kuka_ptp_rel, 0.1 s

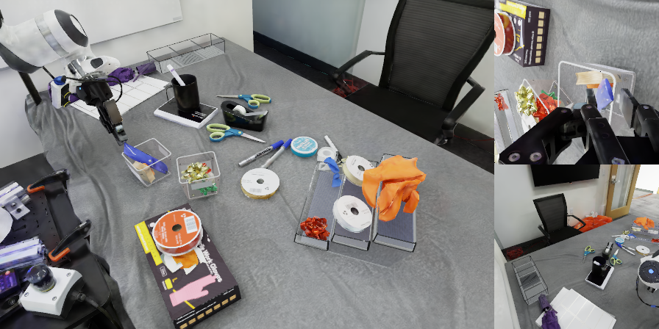R joints 19 14 12 -143 -49 119 63, 364 62 110, 2 -71 -71, -10 70 -71, 30. Camera 234 -709 631, 42 61 -67, 80 -60 -4

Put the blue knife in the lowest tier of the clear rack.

PTP_REL {A1 -0.17, A2 0.11, A3 -0.25, A4 -0.17, A5 -0.42, A6 0.52, A7 0.20}
GRIP(30.2)
